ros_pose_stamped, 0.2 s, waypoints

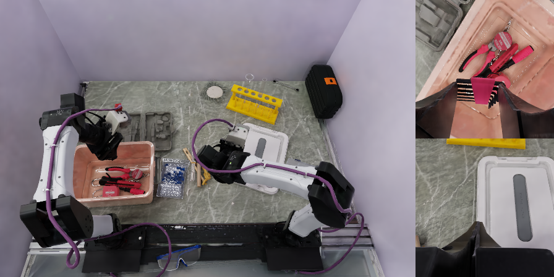R 283 -109 166, 87 -33 -36, -34 -94 2, 0. L 253 310 208, 31 -38 -87, -79 -62 -1, 50. Camera -166 9 965, 52 -3 -86, -2 -100 2
right_pose: {position: {x: 0.2829, y: -0.1095, z: 0.1662}, orientation: {x: 0.813, y: -0.139, z: 0.556, w: 0.106}}
right_gripper: {position: 0.0000}
left_pose: {position: {x: 0.2526, y: 0.3102, z: 0.2082}, orientation: {x: 0.870, y: -0.425, z: 0.228, w: 0.105}}
left_gripper: {position: 0.0498}

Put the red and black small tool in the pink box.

right_pose: {position: {x: 0.2829, y: -0.1095, z: 0.1660}, orientation: {x: 0.815, y: -0.141, z: 0.553, w: 0.102}}
left_pose: {position: {x: 0.2241, y: 0.3292, z: 0.1771}, orientation: {x: 0.877, y: -0.413, z: 0.221, w: 0.106}}
left_gripper: {position: 0.0074}
